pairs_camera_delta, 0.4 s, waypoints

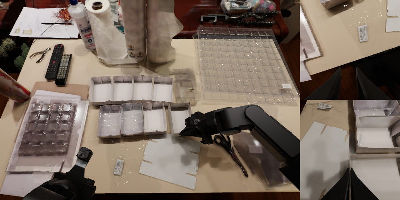R 119 122 591, -72 35 59, -7 -89 45, 1. L -176 232 455, 7 22 97, 94 30 -14, 26. Camera 635, 1 -45 -90

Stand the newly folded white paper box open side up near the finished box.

R: position x=-8 y=+3 z=-2 rotation rx=+0.1 ry=-0.6 rz=-0.7 grip=+1 | L: position x=+0 y=+0 z=+0 rotation rx=-0.1 ry=+0.0 rz=+0.0 grip=+1
